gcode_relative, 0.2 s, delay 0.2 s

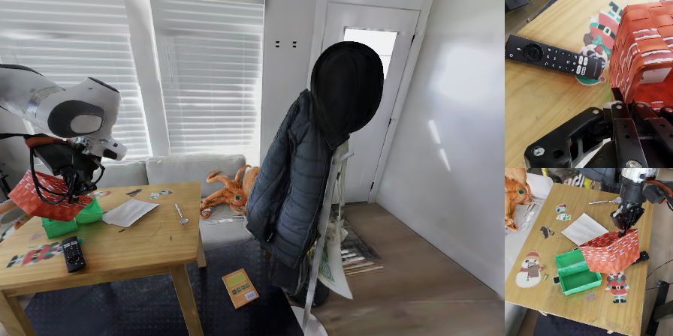R 502 94 160, -10 45 -89, 45 82 36, 3. Camera 15 -434 478, 92 2 -39, 3 -100 1

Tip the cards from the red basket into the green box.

G91 G1 X-0.3 Y20.2 Z-0.5 A-0.4 B4.3 C-2.1 S0.2
